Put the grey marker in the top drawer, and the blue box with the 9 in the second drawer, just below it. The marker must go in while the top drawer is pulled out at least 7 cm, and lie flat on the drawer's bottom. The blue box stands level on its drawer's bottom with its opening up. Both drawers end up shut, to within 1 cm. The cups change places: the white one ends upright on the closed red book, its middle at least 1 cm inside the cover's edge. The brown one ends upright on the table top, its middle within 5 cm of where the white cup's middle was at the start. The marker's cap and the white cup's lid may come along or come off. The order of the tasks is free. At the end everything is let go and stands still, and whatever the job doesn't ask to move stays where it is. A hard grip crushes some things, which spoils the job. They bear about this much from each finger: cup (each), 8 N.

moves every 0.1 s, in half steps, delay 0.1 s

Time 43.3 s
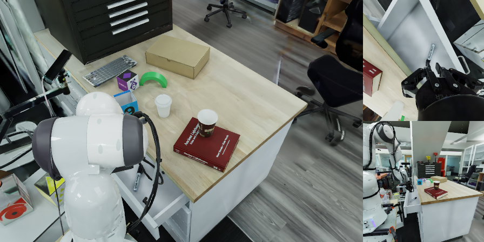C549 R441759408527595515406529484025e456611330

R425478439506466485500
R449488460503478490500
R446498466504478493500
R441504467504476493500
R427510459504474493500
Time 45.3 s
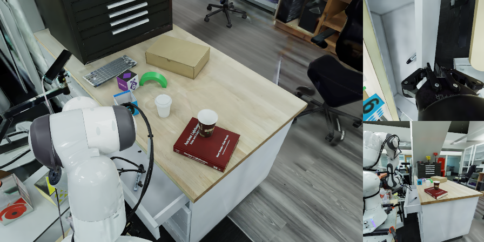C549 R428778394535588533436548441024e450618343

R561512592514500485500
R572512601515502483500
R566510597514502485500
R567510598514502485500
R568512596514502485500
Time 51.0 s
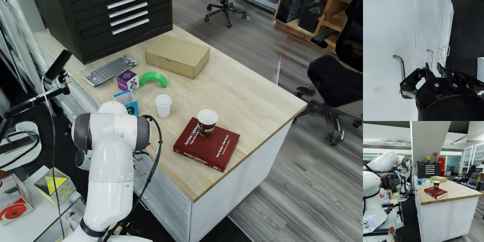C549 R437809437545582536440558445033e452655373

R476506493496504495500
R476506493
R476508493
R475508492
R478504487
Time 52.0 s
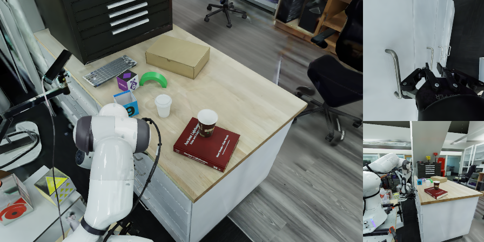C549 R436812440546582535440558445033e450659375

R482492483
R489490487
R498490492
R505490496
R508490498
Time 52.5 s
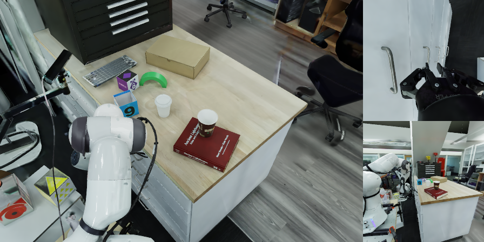C549 R432812438547581534440558445033e448659374

R507490497
R503492495
R501494494
R500496493
R500498493
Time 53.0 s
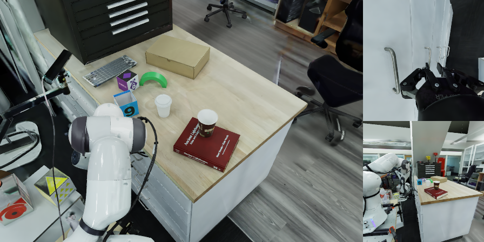C549 R433811439548581534440558445033e448658374

R500500496
hold
hold
hold
hold
hold
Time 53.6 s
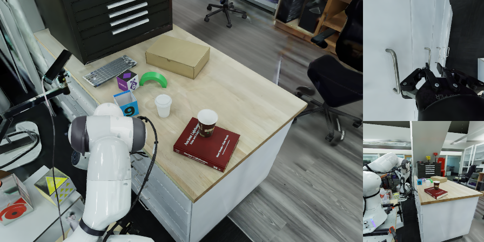C549 R434811438548581534440558445033e448658374

hold
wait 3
R509520508
R517536515
R520542517
R522552522
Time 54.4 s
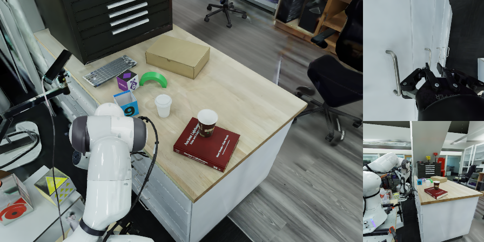C549 R436812438548581533440558445033e449658374

R519558527
R514558532
R510556534
R507550532
R503542530502494501500
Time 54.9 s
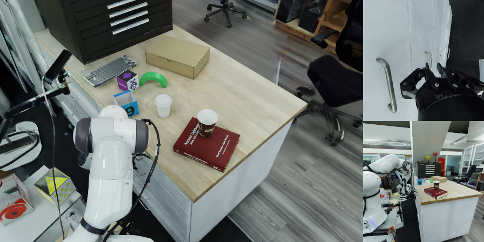C549 R439817439548582532439557445033e450662376

R503536530502494501490
R508532530503494499490
R511532532503494499491
R511532532503494499500
R509532528503494499500
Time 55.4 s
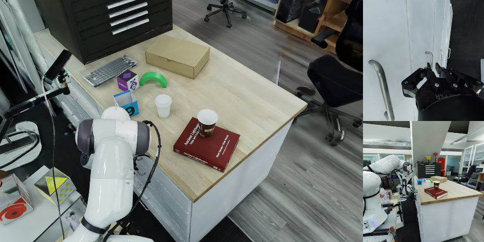C549 R441819440548582532438557446023e451664376

R504530525501492498500
R500528523501492498500
R498526522501492498500
R498526522501494498500
R499526521501494498500
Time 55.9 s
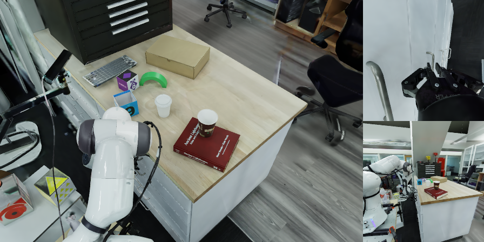C549 R441819441548582532438557446023e451666377

R499524518
R499518513
R499510509
R500500504
R499494502
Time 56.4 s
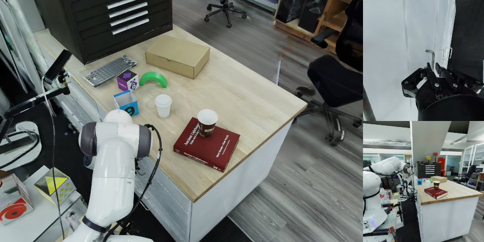C549 R441823444547582533440557444023e451669378

R498492499
R499492497
R499492497
R499492497
R499492497
R499492497
R499492497
R499492497
R500492496500500500494
R500494496500500500494
R501494494500500500489
R502496492500500500495
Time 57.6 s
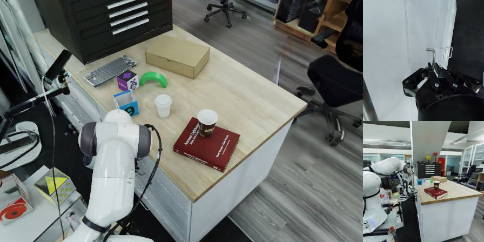C549 R441823445547582534440558445017e451669377

R502496492500500500490
R501498494500500500495
R497498493500500500488
R492498490500500500491
R478500478500500500491
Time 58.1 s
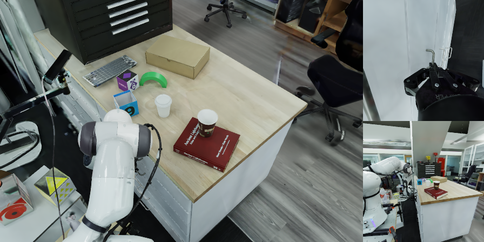C549 R441822444547582533440557444009e451668377

R465500465500500500491
R444500446499500502491
R428500429498500503491
R415500417495502504491
R409500411494502506491
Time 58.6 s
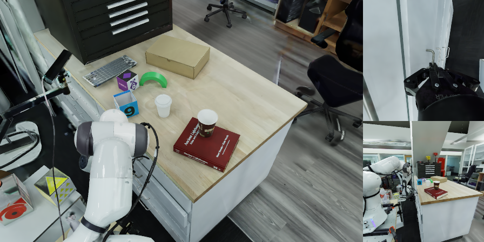C549 R434822438546582534440557444009e448667377

R413500416494502506491
R415500417491502507491
R416500418491504507491
R423500422491504507491
R421500421491504507491
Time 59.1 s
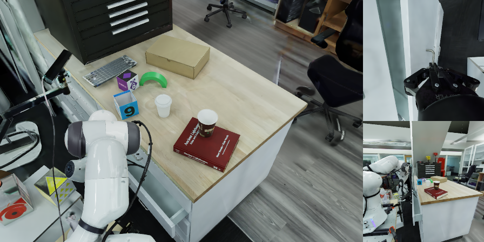C549 R420822425542585532439553441009e442665375

R423502422492506505491
R427502424492506505491
R442502437493506503491
R449502444493506503491
R457502451493506503491
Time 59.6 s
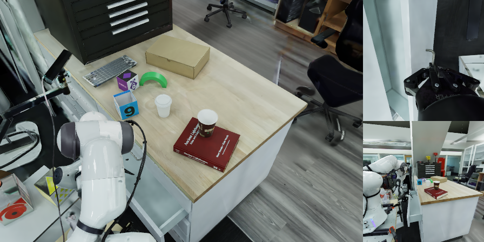C549 R410822416540586531437550440009e438664374

R463502457492506502491
R466502459492506502491
R469502463493506503491
R480502472495504501516
R489502479495504501516
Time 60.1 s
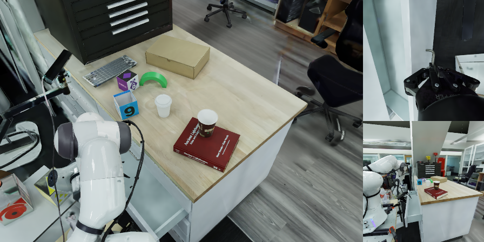C549 R406822413539587529437549440009e437663374

R497502486495506501516
R500500496496506500505
R502498504497506501500
R501498505497506501500
R502498504497506501500
R501498503497506501500
R501500503497506501500
R501500503497506501500
R490476497496506502500
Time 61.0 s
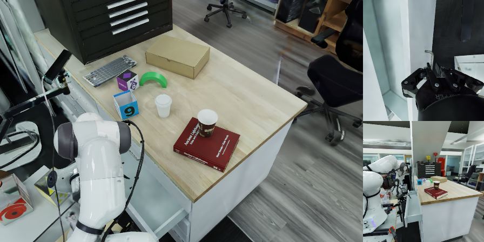C549 R406823411539587529437548440024e437662373

R480454490496504502500
R469414482491500504515
R465382472485496505515
R475356471476492509514
R489342472468490514500
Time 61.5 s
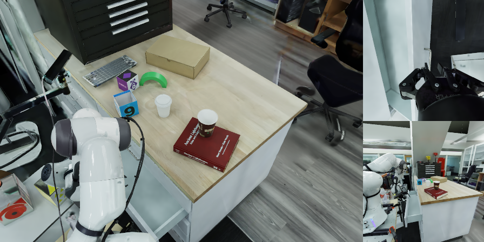C549 R401810409537590522435542437039e440653370

R507340488465484516500
R520342502466480517500
R534352525472472516500
R538362541478466517500
R542374558484460516500
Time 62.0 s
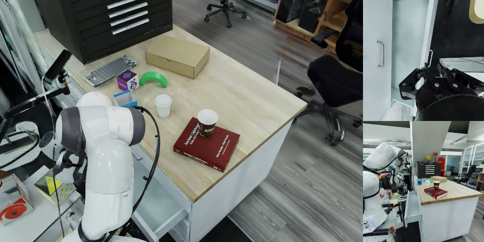C549 R404781411527596507441522422039e453633360

R542382569486458515500
R545390580492454514500
R547394589495454513500
R548398599499452513500
R548398608501452514500
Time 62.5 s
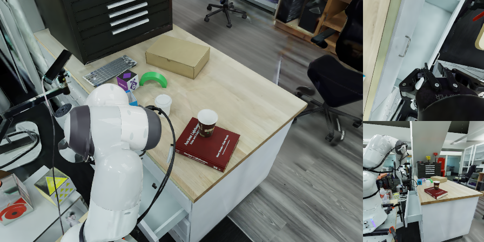C549 R416761424519598506465513407039e464624350

R547398616501450514500
R547396621501450514500
R546396623502450513500
R549396622502452513500
R547396624499452513500
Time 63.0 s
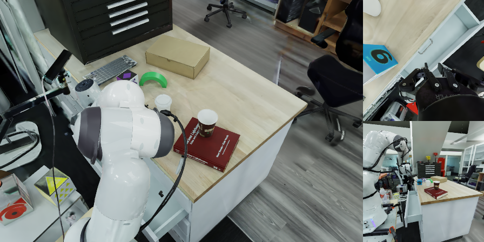C549 R428744443511599511497512401039e472621346

R545398624496452514500
R537402629494450515500
R530410634493450516500
R514428629487454518500
R503448616485462517500
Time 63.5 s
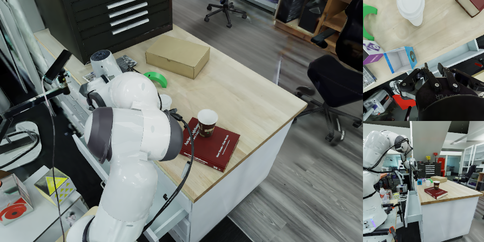C549 R439726461507599512530509405039e476624348

R493466603485470517500
R485484580488480516500
R484496570487484513500
R490502564489486510500
R494504561489486507500
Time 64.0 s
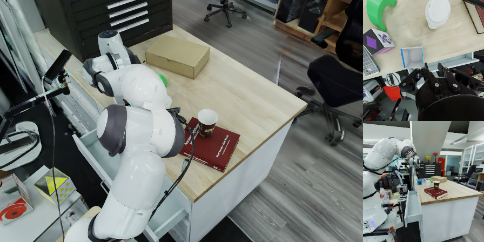C549 R437720471503600505545504411039e477633357

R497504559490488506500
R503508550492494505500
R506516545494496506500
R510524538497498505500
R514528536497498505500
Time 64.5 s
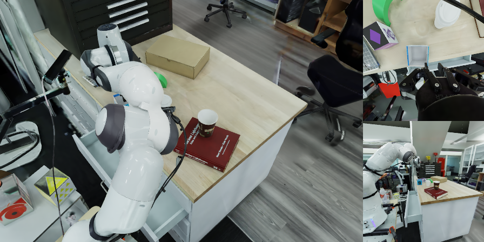C549 R434720476502600502550501414039e473639362

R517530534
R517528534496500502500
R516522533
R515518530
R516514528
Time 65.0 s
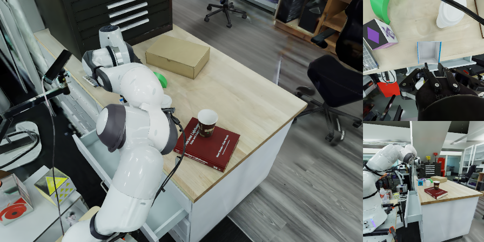C549 R434722477501600500551500414039e473641364

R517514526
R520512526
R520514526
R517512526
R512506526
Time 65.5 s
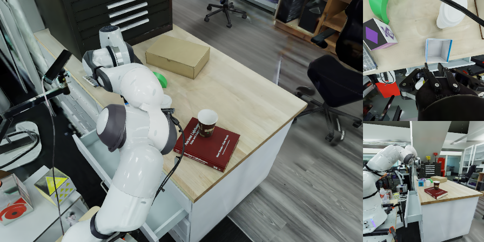C549 R435724477502600499552498415039e473643365

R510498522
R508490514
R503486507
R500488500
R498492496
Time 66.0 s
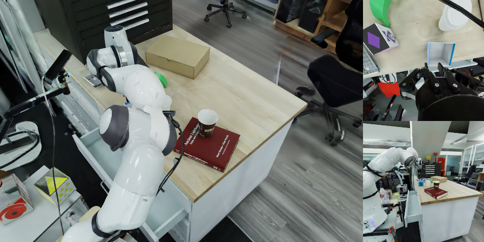C549 R436724481500600500551500414039e473646367

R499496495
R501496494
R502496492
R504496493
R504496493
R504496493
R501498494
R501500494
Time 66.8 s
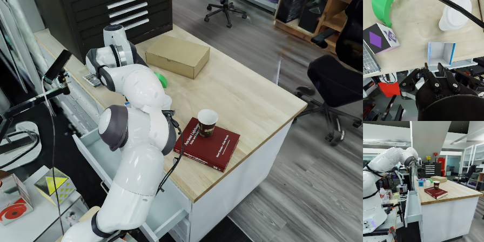C549 R436724481500600500551500414039e472646367

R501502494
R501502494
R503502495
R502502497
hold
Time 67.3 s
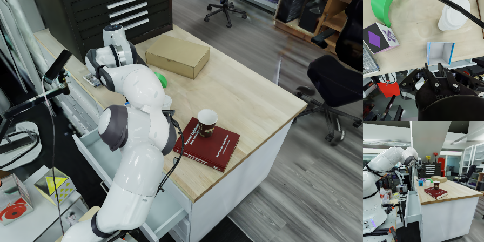C549 R436724480501600499551499414039e472645367

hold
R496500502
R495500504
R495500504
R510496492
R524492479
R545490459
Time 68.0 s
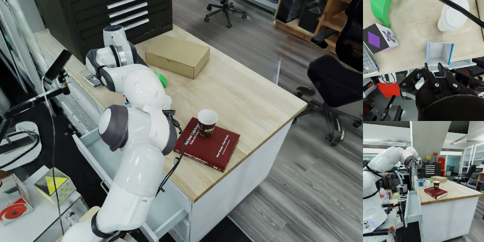C549 R437724479501600500551499414039e474643365

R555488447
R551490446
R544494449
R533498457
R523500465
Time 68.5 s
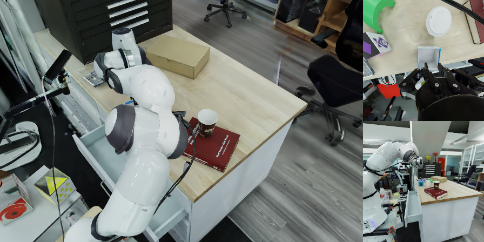C549 R448723472501600500549499413039e480637359

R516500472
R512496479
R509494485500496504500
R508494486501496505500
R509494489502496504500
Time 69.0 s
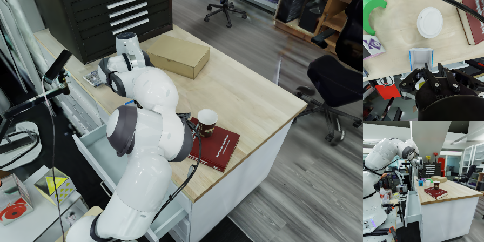C549 R452725467501600499549499413039e483633355

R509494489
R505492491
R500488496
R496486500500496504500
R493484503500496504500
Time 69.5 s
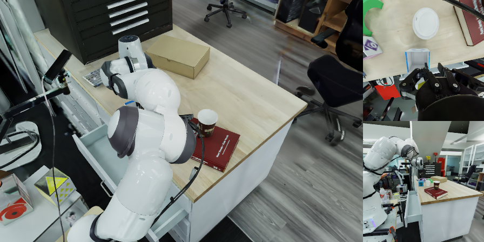C549 R454726465502600499549499413039e484632353

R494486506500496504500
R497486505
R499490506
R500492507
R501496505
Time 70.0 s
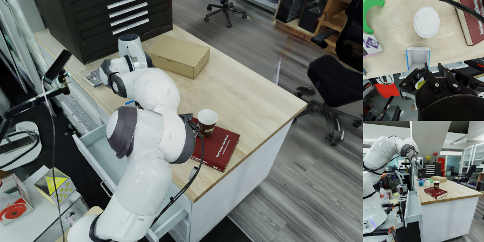C549 R453724465500600500550500414039e484631352

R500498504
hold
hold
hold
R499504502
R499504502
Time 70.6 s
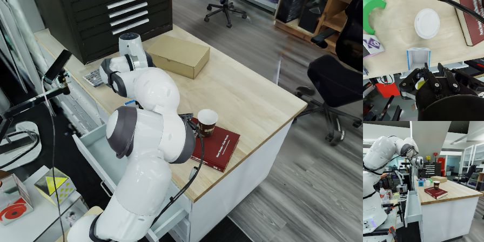C549 R453723465500600500550500414039e484631352

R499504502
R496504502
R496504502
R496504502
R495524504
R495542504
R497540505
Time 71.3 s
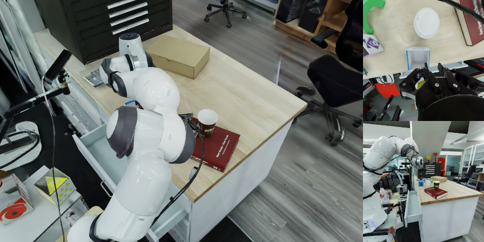C549 R453725465500600499550499414039e484632353

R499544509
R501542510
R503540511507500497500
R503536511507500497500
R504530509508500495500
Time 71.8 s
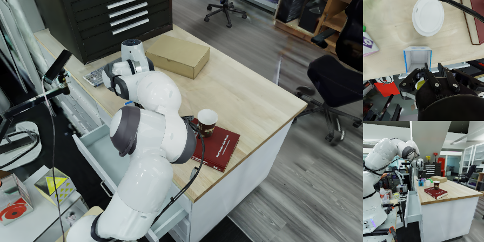C549 R452732465497600497550499414039e485635355

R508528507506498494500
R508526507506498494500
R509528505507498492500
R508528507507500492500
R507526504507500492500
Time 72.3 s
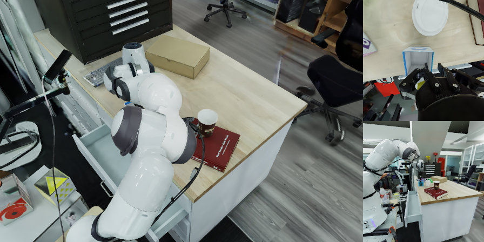C549 R452735465497600497551499414039e485636356

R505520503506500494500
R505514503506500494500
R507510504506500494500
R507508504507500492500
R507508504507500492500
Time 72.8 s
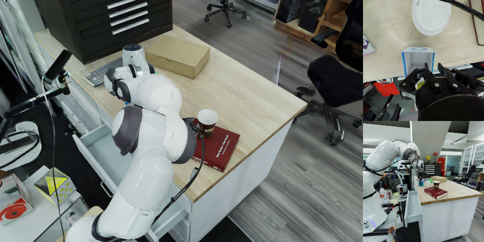C549 R452736466498600497551499414039e485637357

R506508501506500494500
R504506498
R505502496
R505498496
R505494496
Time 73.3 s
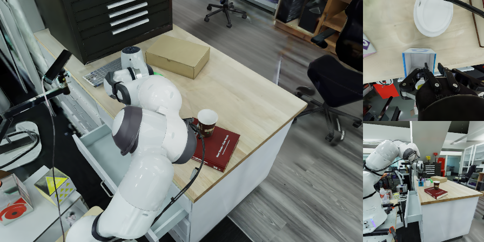C549 R452738466499600500551500414039e485637357

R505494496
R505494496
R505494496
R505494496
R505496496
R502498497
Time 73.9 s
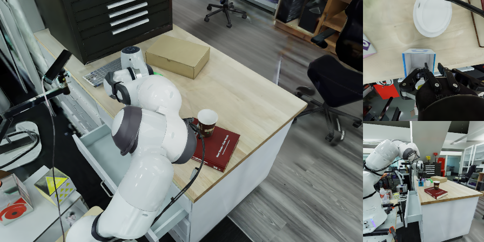C549 R452738466500600500551500414039e485636356

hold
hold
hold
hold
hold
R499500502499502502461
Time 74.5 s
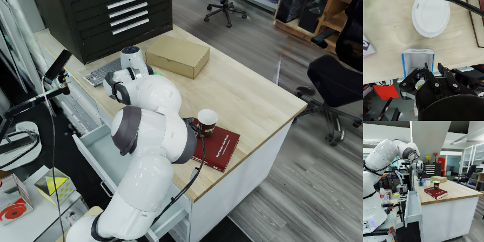C549 R453738466501600500551500414039e485636356

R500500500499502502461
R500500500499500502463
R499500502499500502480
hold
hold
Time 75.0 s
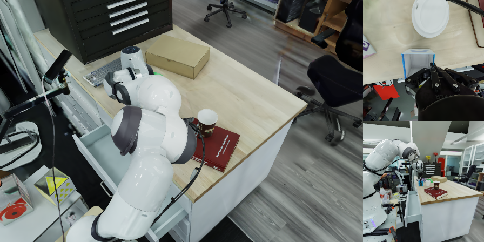C549 R453738466500600500551500414003e485636356

hold
hold
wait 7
R497496501
R497492501
R499472502
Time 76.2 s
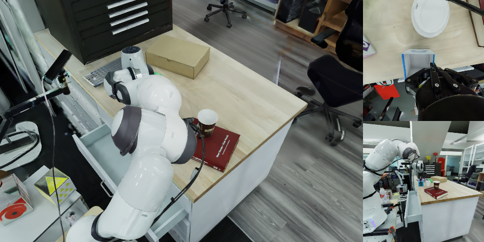C549 R453737466500600500550500413003e485636356

R500454500
R500440500
R499430497
R501446494
R502464492
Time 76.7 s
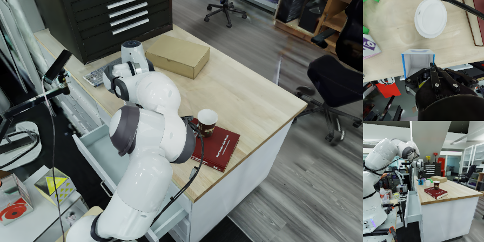C549 R452730467499600500550501413003e484634355

R505482491
R505490491
R502494492
R502492492
R503492495
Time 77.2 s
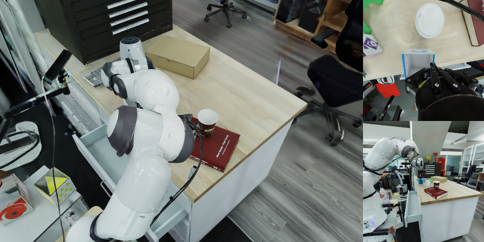C549 R452728466499600499550500414003e483633354

R503494495
R502496497
hold
R499502497
R499504497
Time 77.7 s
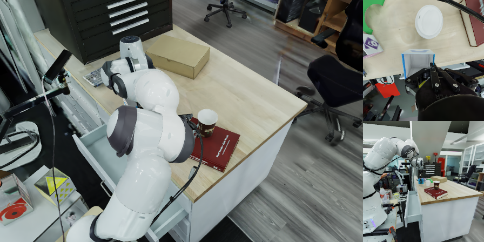C549 R452727466500600499551500414003e483633354

R499504497
R499504497
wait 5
R481496484503510499497
R462494466503518499497
R443490447501528498497
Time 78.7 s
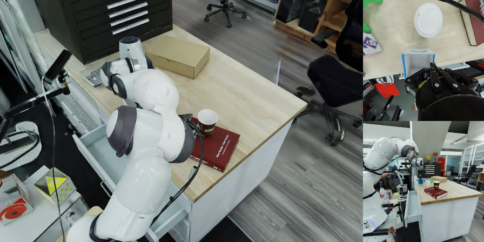C549 R451728465499600499549500413003e482631352

R432488434501534498497
R432486430501536498497
R435488426502538497497
R439492426502538497497
R440494429502538497497
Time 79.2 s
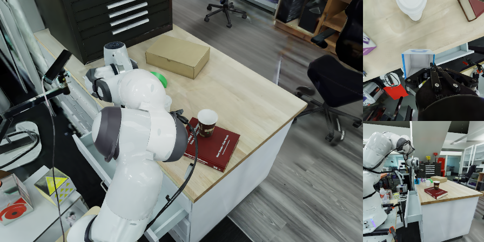C549 R437726452499600498529499404003e477623346

R441498428504538498497
R441500430504540498497
R444500430505538496497
R446506431505538496497
R449510430505538496497
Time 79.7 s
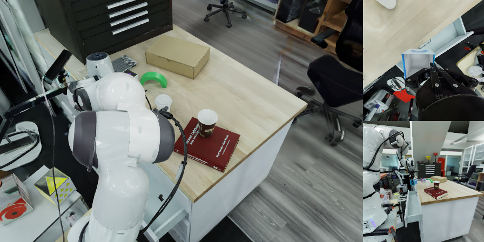C549 R426729437499600497506497400003e469616338

R450514431505538496497
R457522432506538494497
R464528435506538494497
R469530439506536494497
R479538446505538496497
